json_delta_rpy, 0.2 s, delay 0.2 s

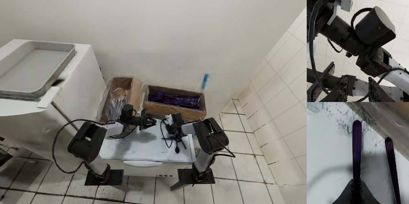R 338 -136 45, 47 28 -84, 50 -87 -1, 6. L 276 -20 226, -1 -98 -17, 21 -17 96, 24. Camera -116 12 940, 62 -3 -79, -1 -100 3

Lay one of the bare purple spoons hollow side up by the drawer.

{"right": {"position": {"x": -1.9, "y": 1.1, "z": 8.2}, "rotation": {"roll": 0.0, "pitch": 0.2, "yaw": 0.1}, "grip": 0.00}, "left": {"position": {"x": 2.6, "y": -0.1, "z": -8.2}, "rotation": {"roll": 2.6, "pitch": -6.3, "yaw": -4.8}, "grip": 0.25}}
